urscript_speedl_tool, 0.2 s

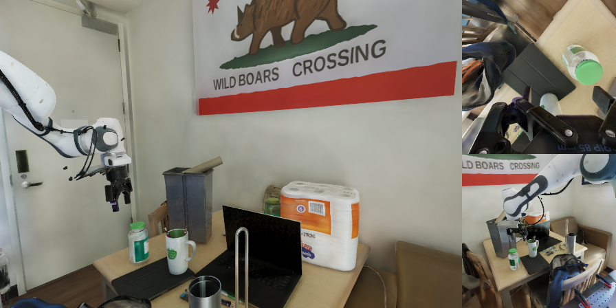R -427 299 858, 10 99 -2, 3 2 100, 88. Camera 569, 0 11 99, 100 2 0

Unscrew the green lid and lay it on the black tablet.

speedl(in_tool([0.016, 0.061, 0.033, -0.01, -0.09, 0.12]), a=5)
rq_move(1)
